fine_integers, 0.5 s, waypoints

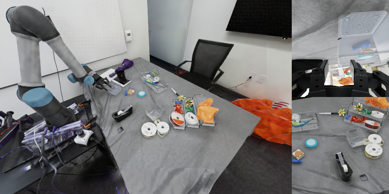R 391 109 89, 40 -74 -54, 91 41 10, 37. Camera 272 -718 627, 39 63 -67, 82 -57 -6
39118,10918,8917,12382,18117,-5514,3698

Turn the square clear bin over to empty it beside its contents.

37425,13425,18381,13780,20598,-3807,8120
